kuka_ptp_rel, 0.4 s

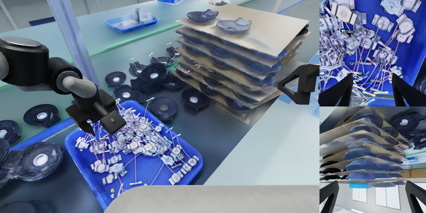R joints 51 72 126 -142 7 -67 -67, 324 -243 262, 77 4 -63, -3 100 4, 89. L joints -100 79 -103 -121 -6 -9 -65, 337 224 105, 0 0 -100, -75 66 0, 52. Torso joints 480. Base. Camera 64 60 466, 70 -1 -72, 0 -100 0

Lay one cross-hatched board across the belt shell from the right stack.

L: PTP_REL {A1 2.57, A2 -2.62, A3 2.89, A4 -6.26, A5 -1.73, A6 4.37, A7 -0.25}
L: GRIP(53.4)
